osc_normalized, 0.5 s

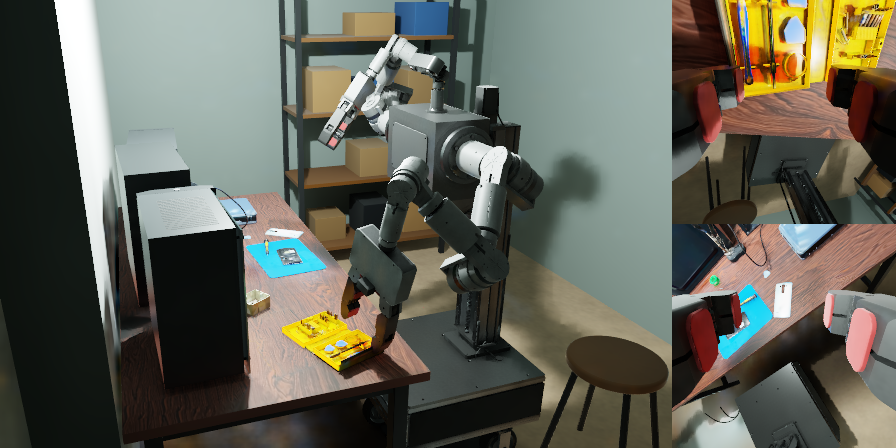R 182 -510 340, 57 -2 -82, -52 -78 -35, 106. L 396 395 55, 4 -36 -93, 24 -90 36, 106. Camera 935 1680 852, -32 -88 -34, -94 34 0

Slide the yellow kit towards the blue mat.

[0.000, 0.000, 0.000, 0.000, 0.000, 0.000, -1.00, 0.002, -0.030, 0.002, 0.002, -0.001, 0.016, -1.00]
